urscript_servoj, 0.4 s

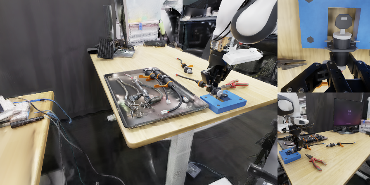R joints -40 10 27 -150 -14 161 19, 437 -77 39, 4 -3 -100, 35 94 -1, 27. Camera 206 534 346, 66 -58 -48, -67 -74 -3
servoj([-0.6923, 0.1733, 0.4781, -2.6193, -0.2522, 2.8049, 0.3357])
rq_move(177)

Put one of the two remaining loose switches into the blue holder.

servoj([-0.6621, 0.2345, 0.4340, -2.6021, -0.3188, 2.8364, 0.3858])
rq_move(255)
